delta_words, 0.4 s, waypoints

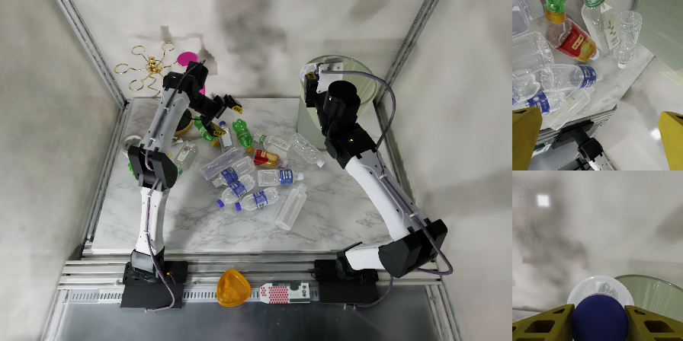R 172 520 593, -6 5 100, 99 -8 6, 31. L -76 742 615, 69 72 4, 63 -62 47, 82. Camera 965, 1 87 50, 100 -1 0

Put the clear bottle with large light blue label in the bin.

R right 48 down 45 away 68 tipnear 13 cw 2 tipright 2 close 7 L left 17 down 27 near 3 tipaway 6 cw 3 tipleft 14 open 1
